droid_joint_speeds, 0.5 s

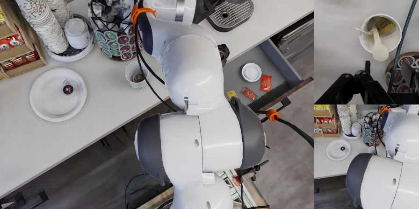R joints -16 22 -11 -102 9 130 -40, 611 -284 199, 11 0 -99, -14 99 -2, 52. Camera 163 25 1086, 23 -13 -96, -49 -87 0

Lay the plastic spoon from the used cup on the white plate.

[-0.01, 0.02, 0.01, 0.00, 0.02, 0.02, -0.04, 0.41]
